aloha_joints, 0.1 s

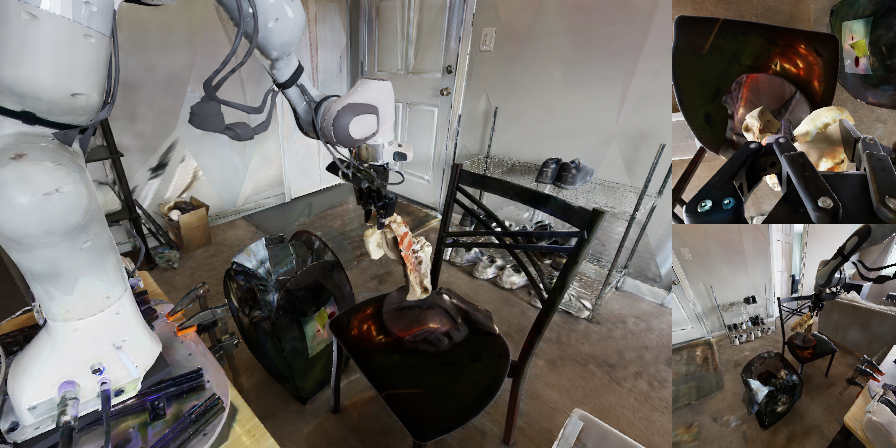R joints -5 23 -2 -118 1 145 2, 603 -72 80, 4 0 -100, 15 99 0, 47. Camera -16 -573 483, 61 64 -46, 71 -70 -2
[-0.091, 0.408, -0.030, -2.064, 0.022, 2.532, 0.035, 0.53]

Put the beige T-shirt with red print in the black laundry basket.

[-0.054, 0.344, -0.039, -1.942, 0.009, 2.332, 0.143, 0.15]
